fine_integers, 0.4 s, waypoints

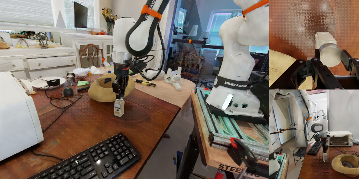R 486 116 120, 1 1 -100, 5 100 1, 44. Camera 264 665 421, 24 -88 -41, -95 -30 8
48555,11610,12014,843,31296,152,4370

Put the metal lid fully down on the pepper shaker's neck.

48767,11458,10652,849,31372,51,394
